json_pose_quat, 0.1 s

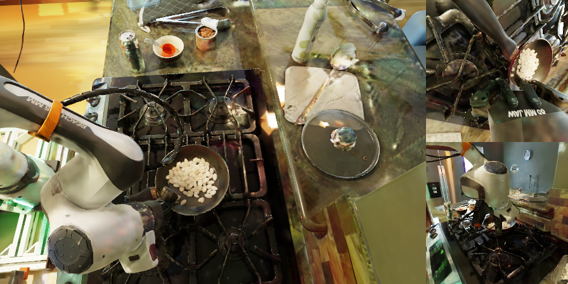R 459 -136 92, 27 37 -89, 52 72 46, 36. Camera 559 -309 798, 3 46 -89, 100 -5 0
{"arm": {"position": [0.459, -0.136, 0.092], "rotation": [0.076, 0.299, 0.925, 0.223], "gripper": 0.036}}

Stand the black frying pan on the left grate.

{"arm": {"gripper": 0.032}}
